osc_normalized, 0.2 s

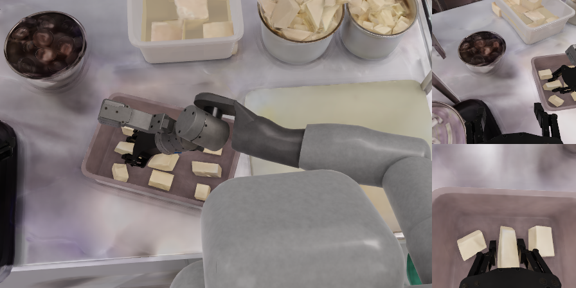R 415 235 26, 22 61 -76, 96 -26 7, 31. L 360 439 233, 76 -31 -57, -37 -93 1, 72. Camera -32 81 1051, 40 -2 -92, -6 -100 0

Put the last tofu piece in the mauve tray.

[0.003, 0.001, -0.001, 0.000, 0.000, 0.000, -0.15, 0.000, 0.000, 0.000, 0.000, 0.000, 0.000, -1.00]
